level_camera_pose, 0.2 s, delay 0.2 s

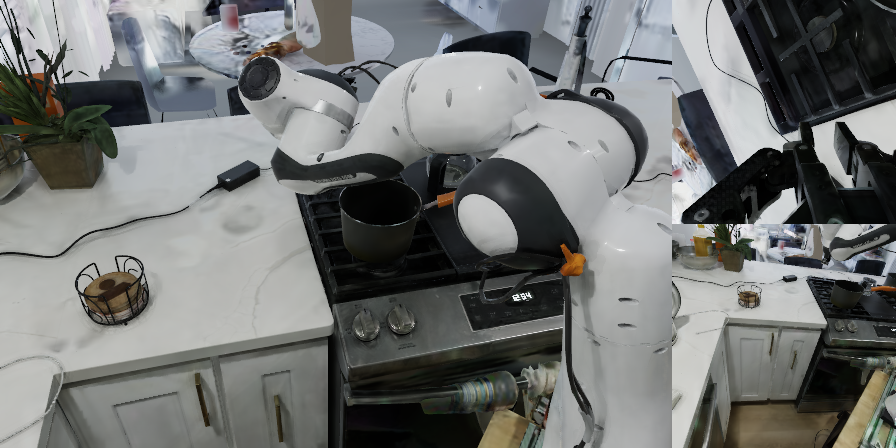R -49 543 963, 18 70 69, -26 71 -66, 18. Camera 767, 0 62 79, 100 -1 0
R488636491518570569474571434018

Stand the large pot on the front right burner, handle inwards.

R536633507531584544442554439018
